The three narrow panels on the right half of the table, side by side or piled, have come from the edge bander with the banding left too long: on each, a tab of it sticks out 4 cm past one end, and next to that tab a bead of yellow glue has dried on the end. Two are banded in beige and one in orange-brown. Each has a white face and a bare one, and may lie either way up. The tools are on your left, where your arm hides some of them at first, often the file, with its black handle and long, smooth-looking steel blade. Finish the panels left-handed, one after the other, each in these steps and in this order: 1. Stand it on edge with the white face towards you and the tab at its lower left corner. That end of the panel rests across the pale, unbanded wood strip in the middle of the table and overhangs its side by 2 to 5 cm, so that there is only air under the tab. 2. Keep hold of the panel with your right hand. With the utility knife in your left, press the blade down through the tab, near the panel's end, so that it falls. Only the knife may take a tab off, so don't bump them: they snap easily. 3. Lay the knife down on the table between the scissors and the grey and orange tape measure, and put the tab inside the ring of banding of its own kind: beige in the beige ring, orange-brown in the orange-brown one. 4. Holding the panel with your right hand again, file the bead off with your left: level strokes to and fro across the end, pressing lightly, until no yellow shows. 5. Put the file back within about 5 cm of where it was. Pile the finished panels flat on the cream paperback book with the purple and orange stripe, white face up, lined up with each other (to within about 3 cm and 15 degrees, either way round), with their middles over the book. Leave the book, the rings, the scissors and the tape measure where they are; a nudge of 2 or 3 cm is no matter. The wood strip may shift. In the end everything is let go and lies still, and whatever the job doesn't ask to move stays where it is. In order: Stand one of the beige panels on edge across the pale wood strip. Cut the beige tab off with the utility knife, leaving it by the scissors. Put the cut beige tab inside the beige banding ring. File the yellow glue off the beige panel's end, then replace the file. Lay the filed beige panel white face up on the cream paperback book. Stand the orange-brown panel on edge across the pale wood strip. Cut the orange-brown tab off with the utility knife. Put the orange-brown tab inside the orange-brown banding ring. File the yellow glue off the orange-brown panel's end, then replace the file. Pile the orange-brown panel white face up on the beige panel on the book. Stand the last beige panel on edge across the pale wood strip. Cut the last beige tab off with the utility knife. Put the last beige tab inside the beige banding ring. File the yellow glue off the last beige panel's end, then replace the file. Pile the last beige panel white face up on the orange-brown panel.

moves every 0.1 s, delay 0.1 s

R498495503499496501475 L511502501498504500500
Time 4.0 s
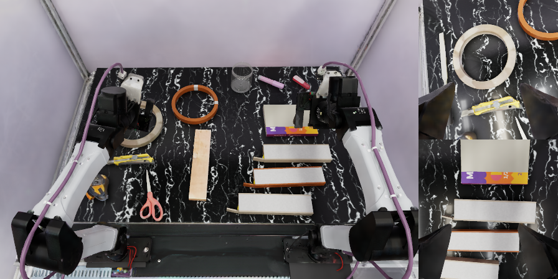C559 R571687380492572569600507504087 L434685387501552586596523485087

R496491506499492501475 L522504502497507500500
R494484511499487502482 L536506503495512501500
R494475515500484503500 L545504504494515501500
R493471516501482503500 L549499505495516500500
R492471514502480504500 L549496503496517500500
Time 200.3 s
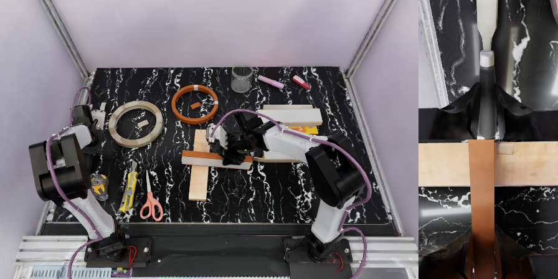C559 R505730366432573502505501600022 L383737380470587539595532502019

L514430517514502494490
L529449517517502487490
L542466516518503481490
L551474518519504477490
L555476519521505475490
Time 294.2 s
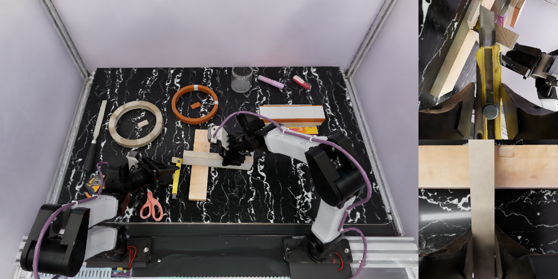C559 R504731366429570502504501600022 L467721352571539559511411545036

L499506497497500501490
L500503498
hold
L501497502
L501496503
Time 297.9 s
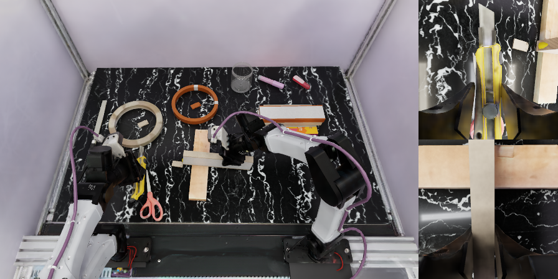C559 R504731366429570502504501600022 L436718352520567572595468504036

L466522488496506530490
L473532488496504524490
L479540489495503518490
L485543490495501512490
L489529496498500508490
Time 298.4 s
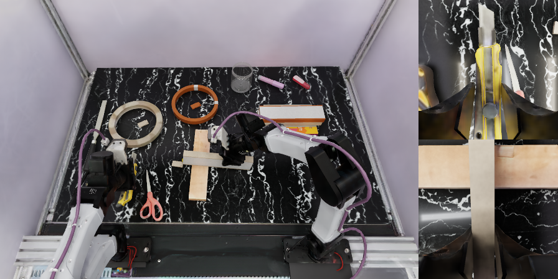C559 R504731366429570502504501600022 L427726348506572569600494497036

L493520502501500505490
L494517504502499503490
L495519503
L496520501
L495518501
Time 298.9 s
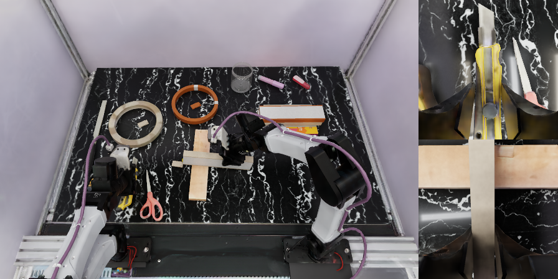C559 R504731366429570502504501600022 L426732348505572569600498495036

L495516501
L495515500
L495516500500498502490
L495515499499498502490
L495513499499497502490
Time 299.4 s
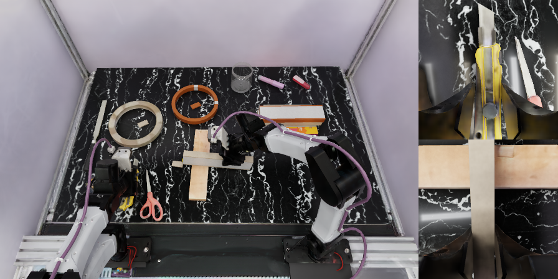C559 R504731366429570502504501600022 L426735348505572570600498494036

L495510499499497502490
L496508499
L496508498
L496509497
L497508497
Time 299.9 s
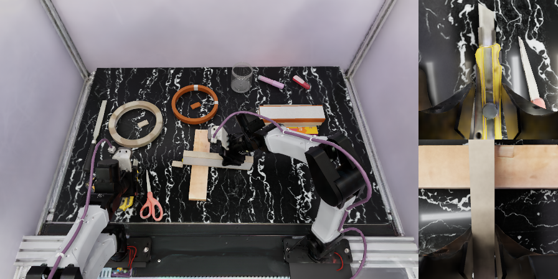C559 R504731366429570502504501600022 L426737348503572569600500495036

L498506498
hold
hold
hold
hold
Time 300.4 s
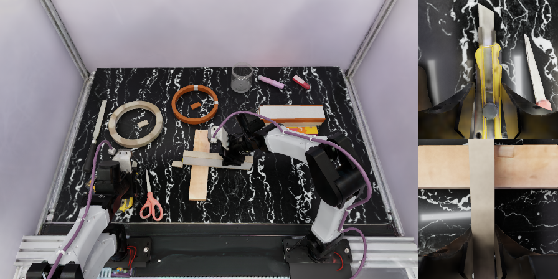C559 R504731366429570502504501600022 L425738348502573569600501497036

hold
L501501499500500499521
L500500499500500499521
L500500499500501499520
L500500498
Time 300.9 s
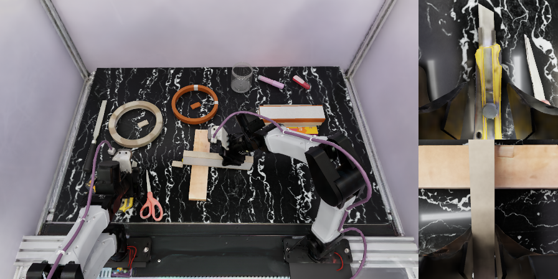C559 R504731366429570502504501600022 L425738348501572569600501497054

L501501498
L501501498
L501502498
L500500498
L500499498
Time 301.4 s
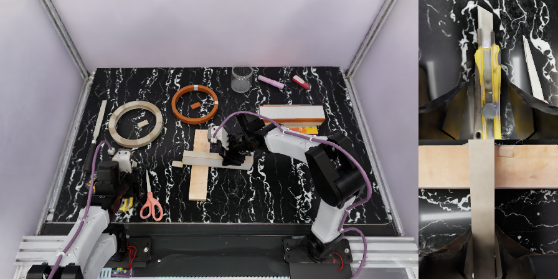C559 R504731366429570502504501600022 L425738348502572570600500497055

L500482498
L500466498
L501447500
L501437501499502501500
L505454497494508503500
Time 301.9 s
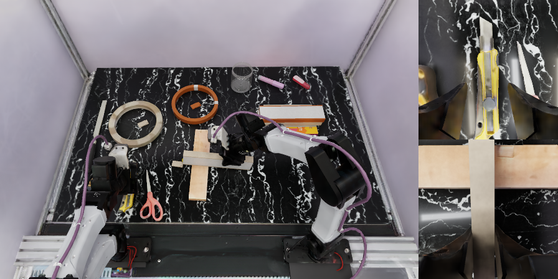C559 R504731366429570502504501600022 L425728350503570571600499497055

L509473493490514504500
L514491493488520505500
L516499495487525505500
L519497500490528505500
L520493503493530504500
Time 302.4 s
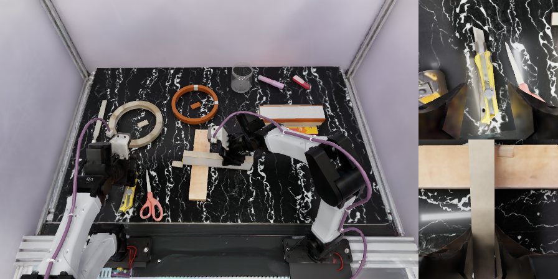C559 R504731366429570502504501600022 L427719350510576564598501482055

L522491506495531503500
L522490506496531502500
L524491507497532502489
L524492507497532501489
L525492507498532499492
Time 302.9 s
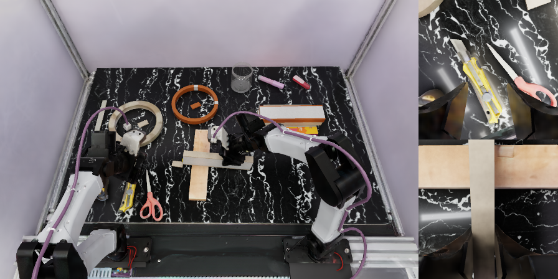C559 R504731366429570502504501600022 L433719352526582551588501452049

L525492508498532498500
L526492508499532497500
L528493508500533496500
L529493508501533495500
L529494508501533493500
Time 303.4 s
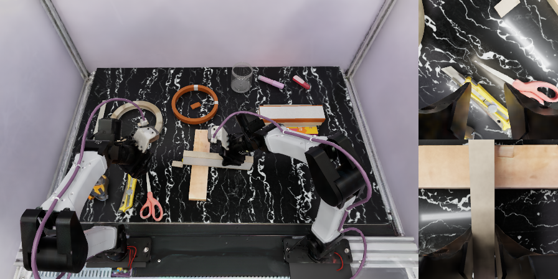C559 R504731366429570502504501600022 L440719357542583536567498426045

L530494508501532492500
L531494508502532491500
L532494508503531489500
L533493508503531488500
L534494509504530486500
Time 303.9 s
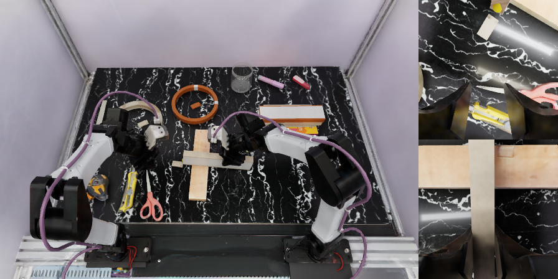C559 R504731366429570502504501600022 L448720362558579521539496408045

L534494508504530486500
L528493503503523488500
L525495501502519489500
L523496499502516489500
L522498499501514490500
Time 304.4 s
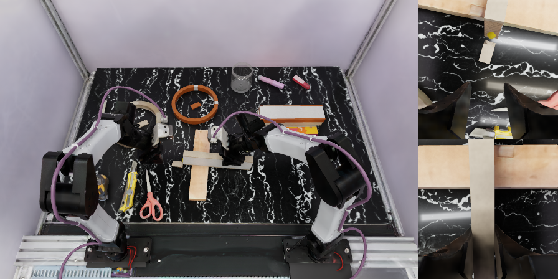C559 R504731366429570502504501600022 L455722367569571508514498401045

L520499499500512491500
L517498498500509493500
L515498499500507494500
L514499498500505495500
L513501498500505495500
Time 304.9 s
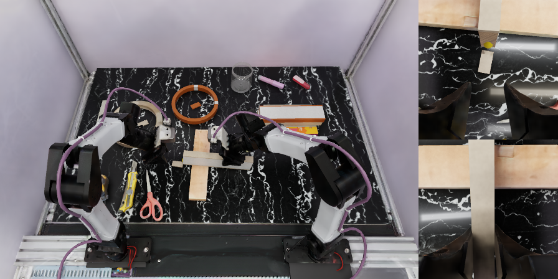C559 R504731366429570502504501600022 L458724367573568503505498400045

L513503498499504495500
L511502496498504496500
L510502494497503496500
L509500492497503496500
L509499492497503496500
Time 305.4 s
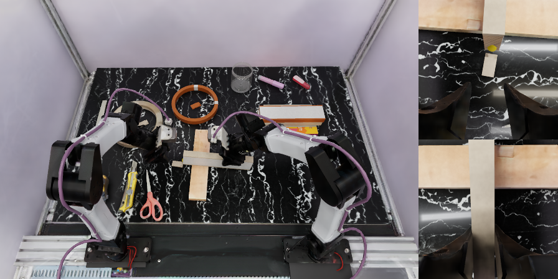C559 R504731366429570502504501600022 L459725369574567503504501400045

L509499491497503496500
L509499491497503496500
L507500491497503497500
L505500493497502498500
L502501495
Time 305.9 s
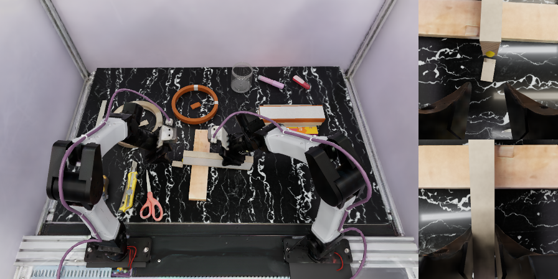C559 R504731366429570502504501600022 L461725368576565502502501400045

L500501496
L499500497
L499500498
hold
hold
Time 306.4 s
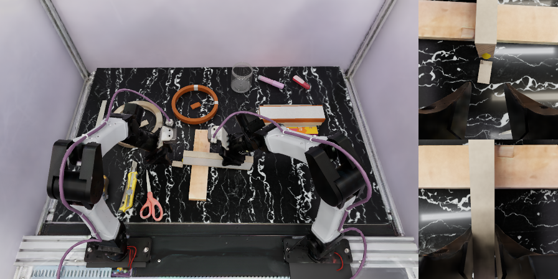C559 R504731366429570502504501600022 L462725367576565500501498400045

hold
hold
hold
L501508503501503500500
L503515505501507500500
L504522506501511500500
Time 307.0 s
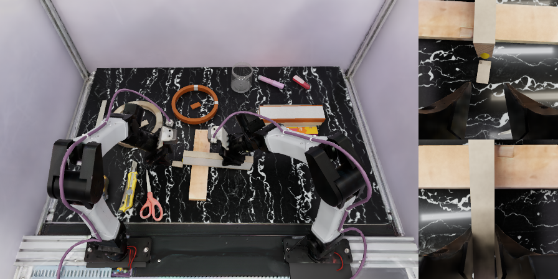C559 R504731366429570502504501600022 L462726367576565498500497400045

L506521508502512500500
L505510509504510499500
L504501507505507499500
L503495506504504499500
L502493505504502499500
